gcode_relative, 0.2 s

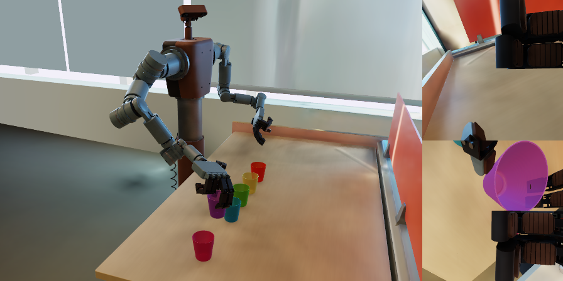R 437 -666 158, -13 -8 -99, -52 85 0, 64, tips -67 -65 112, -90 -144 119, -65 -152 116, -14 -82 62, 6 -92 53. L 362 368 87, 83 32 -46, 31 -95 -11, 146, tips -81 47 121, -118 210 87, -92 222 83, -12 83 61, 8 92 53. Base. Head -31 54. Camera 899 -1810 842, -37 86 -34, 92 39 0

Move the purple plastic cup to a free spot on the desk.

T1 G91 G1 X0.4 Y-0.6 Z-10.1 A0.0 B0.0 C0.0 S36.7
T2 G91 G1 X0.0 Y0.0 Z0.0 A0.0 B0.0 C0.0 S145.8
